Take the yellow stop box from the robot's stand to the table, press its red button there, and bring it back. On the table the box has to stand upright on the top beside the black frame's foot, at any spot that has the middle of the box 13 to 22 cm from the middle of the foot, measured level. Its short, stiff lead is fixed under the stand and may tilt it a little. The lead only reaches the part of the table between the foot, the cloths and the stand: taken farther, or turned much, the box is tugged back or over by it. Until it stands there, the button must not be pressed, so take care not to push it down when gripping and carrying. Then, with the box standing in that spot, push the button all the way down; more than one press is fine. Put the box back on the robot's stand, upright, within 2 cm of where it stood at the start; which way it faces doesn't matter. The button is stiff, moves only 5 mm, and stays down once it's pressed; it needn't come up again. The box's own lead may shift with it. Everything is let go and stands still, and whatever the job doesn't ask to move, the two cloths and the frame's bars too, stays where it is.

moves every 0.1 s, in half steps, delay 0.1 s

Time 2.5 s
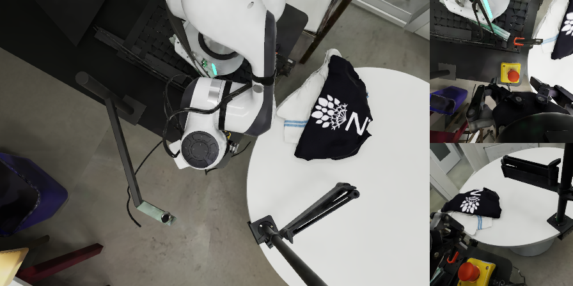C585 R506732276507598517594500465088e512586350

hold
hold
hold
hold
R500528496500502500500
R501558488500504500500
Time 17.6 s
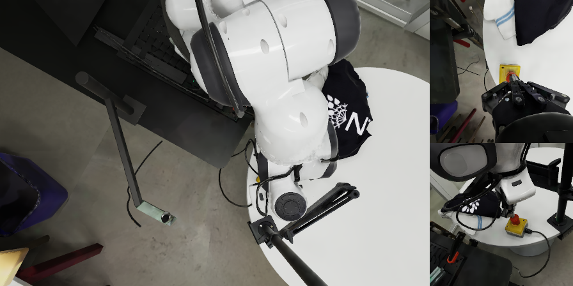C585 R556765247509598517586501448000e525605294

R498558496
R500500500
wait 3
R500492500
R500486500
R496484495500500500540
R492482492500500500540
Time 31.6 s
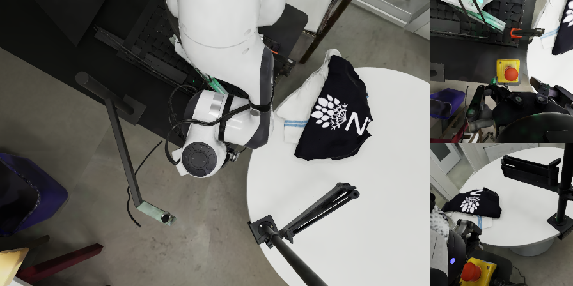C585 R508739271509598516592497462088e510587336

R486450523502504505500
R487478525503504507500
R487494525505502507500
R486498523505502507500
R486498519505502507500
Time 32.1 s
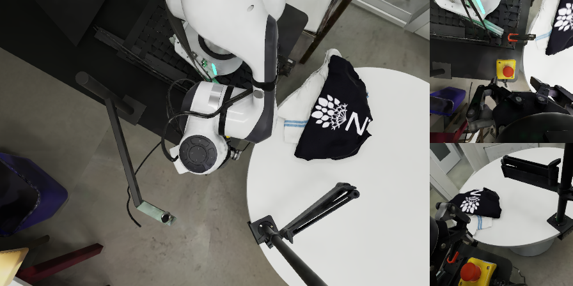C585 R508730272510599514592497462088e511586349

R489496516504502505500
R493494510
R495494504
R498496501
hold
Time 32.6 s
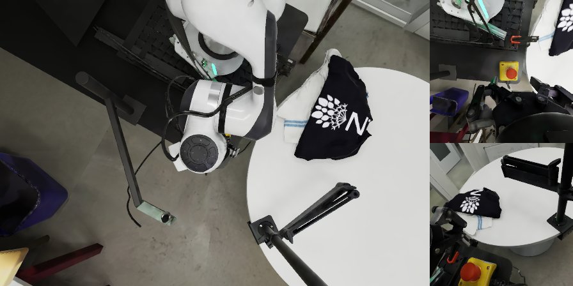C585 R506730274507598516592500461088e512586351

hold
hold
hold
hold
hold
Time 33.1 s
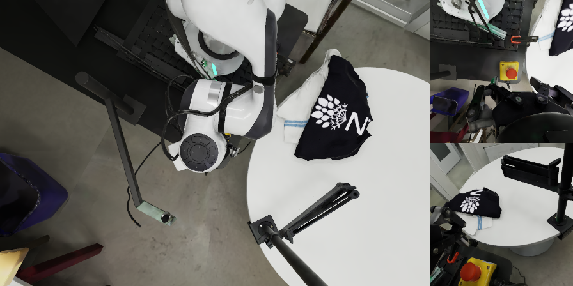C585 R506730274507598516592500461088e512586351

hold
hold
hold
hold
hold
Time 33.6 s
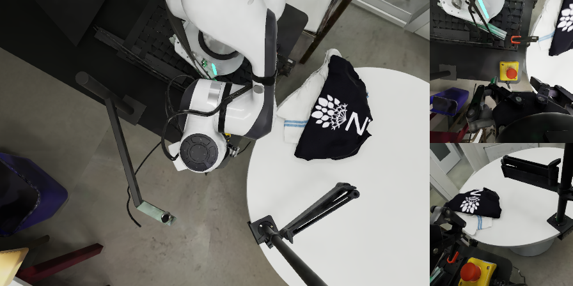C585 R506730274507598516592500461088e512586351

hold
hold
hold
hold
hold
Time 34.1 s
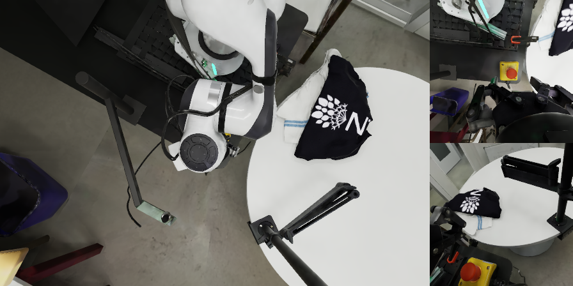C585 R506730274507598516592500461088e512586351

done
